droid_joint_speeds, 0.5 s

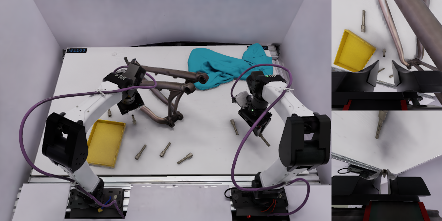R joints 3 92 67 -70 2 -32, 231 -321 96, -8 -5 -100, 58 -81 -1, 18. L joints -26 96 77 -55 -18 -51, 326 177 120, 38 15 -91, 46 -88 4, 42. Camera -176 24 953, 51 1 -86, 0 -100 -2

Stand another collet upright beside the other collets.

[0.00, 0.00, 0.00, 0.00, 0.00, 0.00, 1.00, 0.00, 0.02, 0.00, 0.01, -0.01, -0.02, 0.51]
